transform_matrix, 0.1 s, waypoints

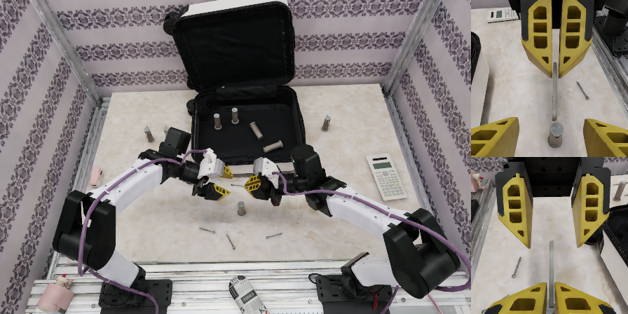R 239 -24 173, 15 92 -36, 99 -16 -1, 3. L 250 35 170, -13 -88 -45, -99 15 1, 44. Camera -174 -15 977, 54 3 -84, -2 -100 -4
right matrix: 0.072 0.986 0.148 0.239 0.348 -0.163 0.923 -0.024 0.935 -0.015 -0.355 0.173; gripper: 0.003
left matrix: -0.061 -0.989 -0.134 0.250 -0.443 0.148 -0.884 0.035 0.894 0.005 -0.448 0.170; gripper: 0.044

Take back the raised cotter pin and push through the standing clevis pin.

right matrix: 0.072 0.986 0.154 0.239 0.351 -0.169 0.921 -0.024 0.934 -0.013 -0.358 0.174; gripper: 0.000
left matrix: -0.062 -0.985 -0.158 0.247 -0.411 0.170 -0.896 0.031 0.910 0.010 -0.415 0.179; gripper: 0.045
